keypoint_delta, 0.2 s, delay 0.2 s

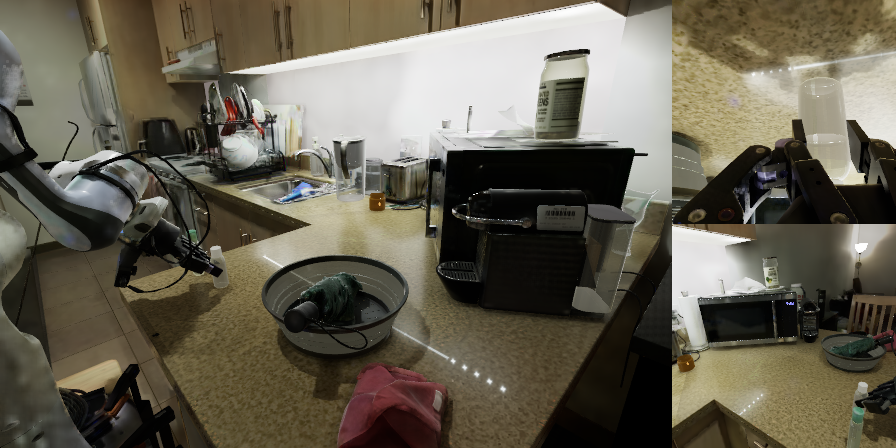R -292 347 716, 62 71 34, -47 -1 88, 35. Camera 400, -1 33 94, 100 4 0

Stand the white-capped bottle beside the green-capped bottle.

R500500498484498532517499469
